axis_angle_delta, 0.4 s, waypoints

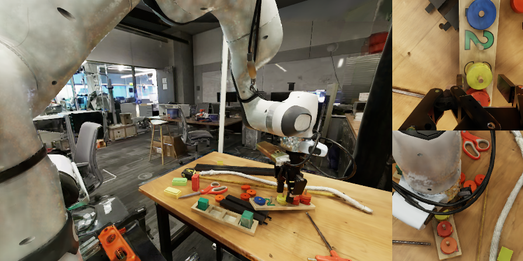R 629 -90 49, -7 7 -100, 58 82 2, 48. Camera 62 -303 398, 63 75 -21, 76 -65 -3

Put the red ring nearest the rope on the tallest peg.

position: -0.2 0.6 2.6; rotation: -0.11 0.26 0.96 3.9; gripper: 4.8
